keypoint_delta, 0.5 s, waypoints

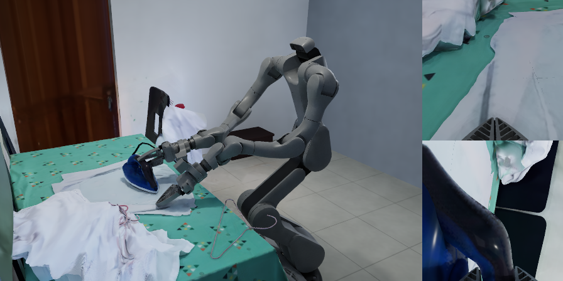R -325 706 1633, -90 21 -39, -11 -96 -26, 32. L -220 805 1422, -77 56 -30, -36 0 93, 0. Base. Camera 825, 0 34 94, 100 0 0

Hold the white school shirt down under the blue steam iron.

R497505505497472489503533507 L500500500500501500500501500 B500500500
